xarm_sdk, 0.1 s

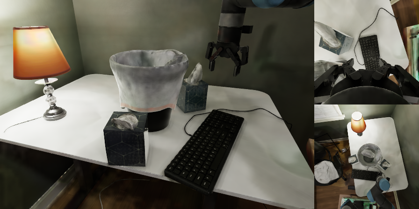R 442 -215 228, 0 0 -100, -97 25 0, 85. Camera 317 502 433, 44 -78 -44, -87 -49 0
arm.set_servo_cartesian([442.2, -215.1, 227.7, -179.9, -0.2, -104.4])
arm.set_gripper_position(850)

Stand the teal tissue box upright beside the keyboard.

arm.set_servo_cartesian([449.0, -219.7, 224.9, -180.0, -0.2, -106.0])
